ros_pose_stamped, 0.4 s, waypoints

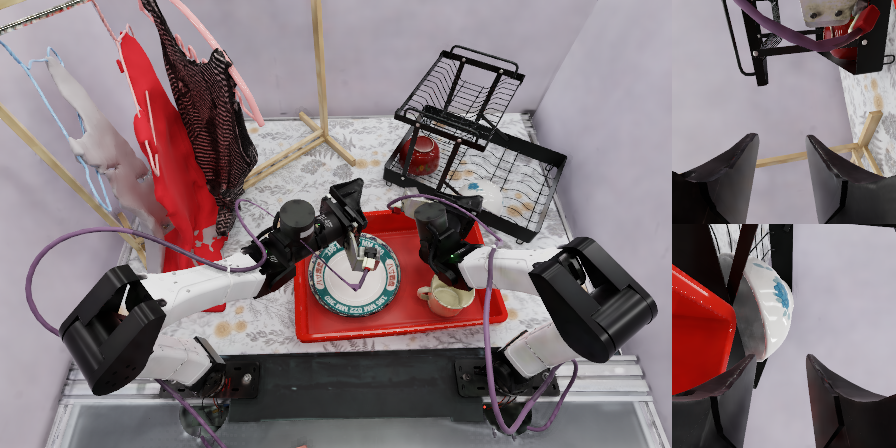R 347 -268 134, 86 -44 -25, 20 -15 97, 42. L 318 -9 232, 59 -79 -15, -4 16 -99, 39. Camera -128 22 850, 52 2 -86, 0 -100 -3
right_pose: {position: {x: 0.3472, y: -0.2675, z: 0.1340}, orientation: {x: 0.683, y: 0.397, z: 0.330, w: 0.517}}
right_gripper: {position: 0.0417}
left_pose: {position: {x: 0.3180, y: -0.0094, z: 0.2316}, orientation: {x: -0.214, y: 0.728, z: -0.611, w: 0.225}}
left_gripper: {position: 0.0393}

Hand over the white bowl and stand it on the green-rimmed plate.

right_pose: {position: {x: 0.3797, y: -0.2894, z: 0.1264}, orientation: {x: 0.683, y: 0.403, z: 0.337, w: 0.507}}
right_gripper: {position: 0.0404}
left_pose: {position: {x: 0.3180, y: -0.0095, z: 0.2318}, orientation: {x: -0.214, y: 0.728, z: -0.612, w: 0.225}}
left_gripper: {position: 0.0405}
